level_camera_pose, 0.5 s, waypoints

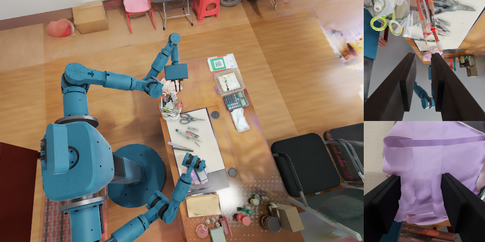R 96 1277 90, -1 100 -1, 42 -1 -91, 37. L -22 1131 578, 9 62 -78, 99 -1 10, 15. Camera 1362, 0 95 31, 100 0 0
R524819272499600499542499409037 L494783395509562422599499510015

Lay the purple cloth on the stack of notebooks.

R527796260499600499535499406034 L494783395509562422599499510014
